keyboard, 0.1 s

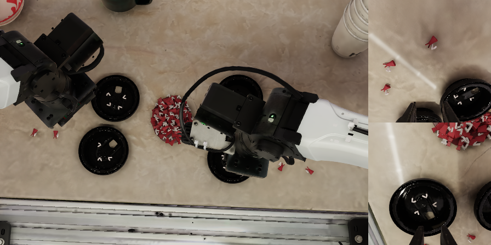R 108 802 152, -9 100 4, 19 -3 98, 20. L -184 809 235, 6 100 7, 71 -9 69, 31. Camera 860, 1 97 24, 100 -1 0

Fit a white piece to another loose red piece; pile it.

R> a1 L> a6 f2 w1 q2
